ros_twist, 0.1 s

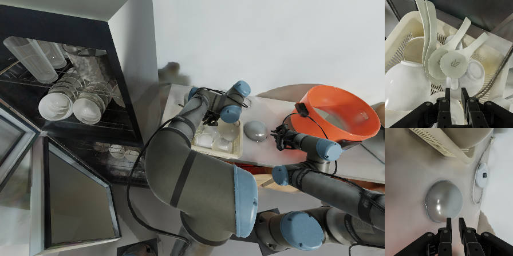R 431 -464 160, 71 -3 -71, 71 -4 71, 16. L 577 -101 137, 17 36 -92, 98 3 19, 22. Camera 88 148 838, 53 -20 -82, -20 -97 10

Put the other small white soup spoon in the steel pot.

right_twist: {linear: {x: 0.000, y: 0.000, z: 0.000}, angular: {x: 0.00, y: 0.00, z: 0.00}}
right_gripper: {position: 0.016}
left_twist: {linear: {x: 0.006, y: 0.006, z: -0.015}, angular: {x: 0.03, y: -0.05, z: 0.00}}
left_gripper: {position: 0.022}
